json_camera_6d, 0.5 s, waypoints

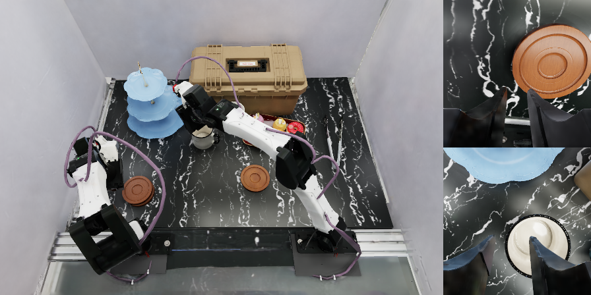R -110 -92 985, -50 -11 86, 73 -60 34, 39. L -357 132 937, -2 20 98, 99 -15 5, 24. Camera 947, -3 -51 -86
{"right": {"position": [-0.110, -0.092, 0.985], "rotation": [-0.475, -0.796, -0.375, 0.725, -0.596, 0.345], "gripper": 0.039}, "left": {"position": [-0.357, 0.132, 0.937], "rotation": [-0.154, -0.968, 0.196, 0.988, -0.147, 0.047], "gripper": 0.024}}

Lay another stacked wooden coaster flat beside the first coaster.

{"right": {"position": [-0.113, -0.081, 0.985], "rotation": [-0.512, -0.776, -0.368, 0.698, -0.626, 0.348], "gripper": 0.037}, "left": {"position": [-0.357, 0.132, 0.937], "rotation": [-0.154, -0.968, 0.196, 0.988, -0.147, 0.047], "gripper": 0.024}}
